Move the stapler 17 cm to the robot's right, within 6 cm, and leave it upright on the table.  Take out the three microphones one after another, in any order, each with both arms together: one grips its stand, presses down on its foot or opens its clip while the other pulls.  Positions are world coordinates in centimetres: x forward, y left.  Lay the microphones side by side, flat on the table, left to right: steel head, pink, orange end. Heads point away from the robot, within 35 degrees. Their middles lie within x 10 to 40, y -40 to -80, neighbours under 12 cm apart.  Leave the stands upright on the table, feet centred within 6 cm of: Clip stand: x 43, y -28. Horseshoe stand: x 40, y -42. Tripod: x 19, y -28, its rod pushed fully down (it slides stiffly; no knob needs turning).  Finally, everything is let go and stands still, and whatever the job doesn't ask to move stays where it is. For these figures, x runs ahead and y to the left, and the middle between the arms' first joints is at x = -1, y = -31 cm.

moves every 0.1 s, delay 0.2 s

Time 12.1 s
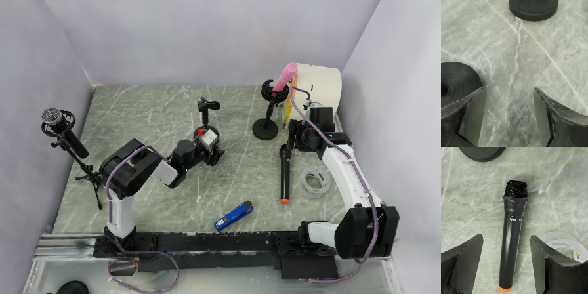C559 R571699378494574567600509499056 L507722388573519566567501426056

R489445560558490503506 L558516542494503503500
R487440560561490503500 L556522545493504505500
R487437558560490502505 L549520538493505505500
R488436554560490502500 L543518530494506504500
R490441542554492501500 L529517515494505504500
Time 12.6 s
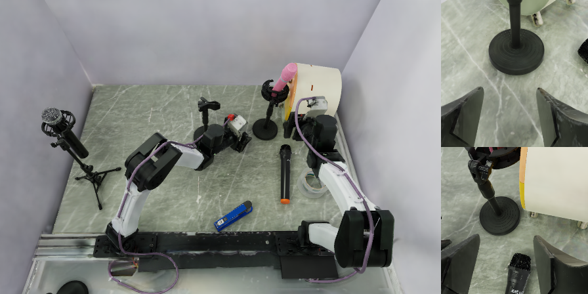C559 R568690396485528595599510513064 L532719404576517563564502423060

R492445531549493501500 L520516507495504503500
R493452516539495501500 L510515499495503503500
R495460503529496501500 L507510497497502502500
R497465494521497501500 L505507496
R498474492514498500500 L505504496
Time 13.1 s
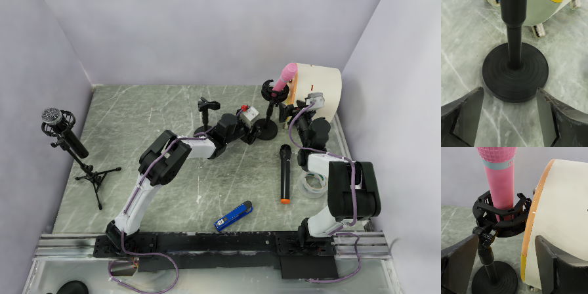C559 R566683413478486597597503522067 L541722411578522559561500420060

R498489493508498500500 L505503497
R499498495503499500500 L505502497
R499501495 L505502497
R500503496 L504502498
R500503496 L503500499
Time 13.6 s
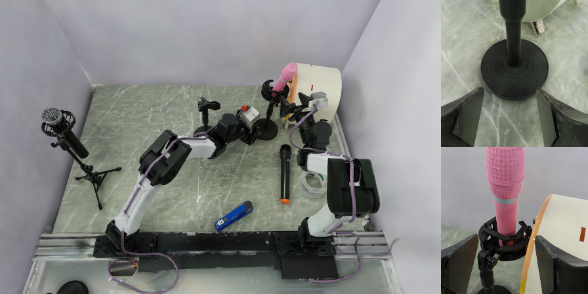C559 R565674412477472593597500524067 L541723411577523559560500420060

R500501497
L501498500
L501498499
hold
hold
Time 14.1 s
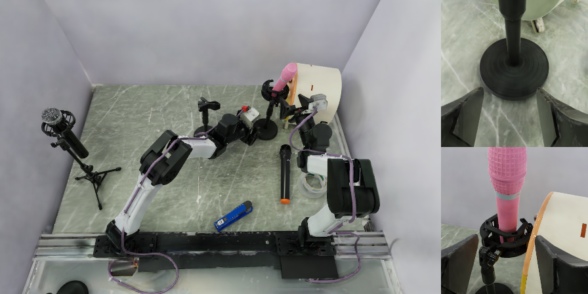C559 R565675411476472593597500525067 L541724411578524558560500420060

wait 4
R499499503 L502499503
R499498506499500500500 L505499505
R496496516496499500492 L514499511501500498500
R493494526494499501492 L522501516502499498500
R490490538492499501487 L529505521501499498500
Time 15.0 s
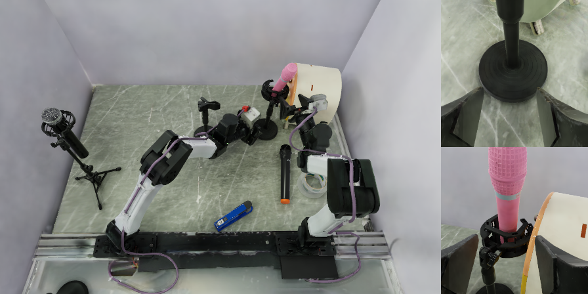C559 R565675411476472593597500525066 L542723412578522558560500420060

R488492545491499501493 L532510522500499499500
R486498544490500500494 L527513520498498500486
R486503540491500500500 L520514517497498501486
R488506530493500500500 L510515511496497502489
R492505522495501500500 L505513508495497503500
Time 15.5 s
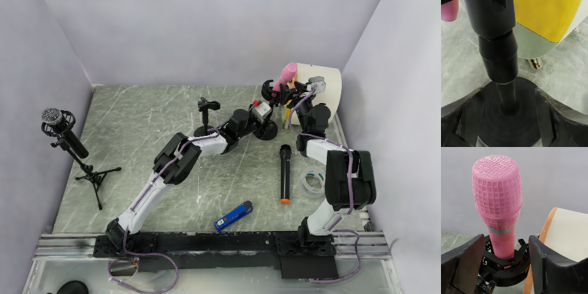C559 R563671424475477594596502526052 L555721420580514558558502419052

R495501514497501500500 L500512504495497503500
R495497509 L498511503496497502500
R495494507 L497510502496497502500
R495495507 L497510502497498502500
R495495507 L497510501497498502500
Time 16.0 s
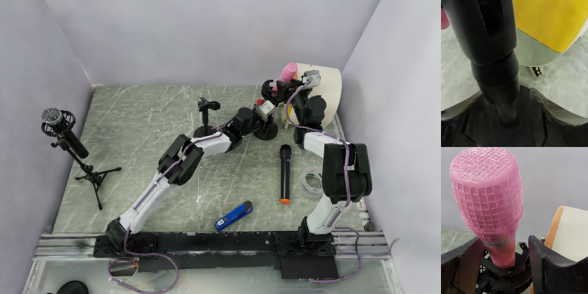C559 R562673429475482595596503526052 L558723422580515558559501419046

R495495507 L497510501497498502500
R496496505 L498509501497498502500
R498498503 L498506501498498501500
L499503501
hold
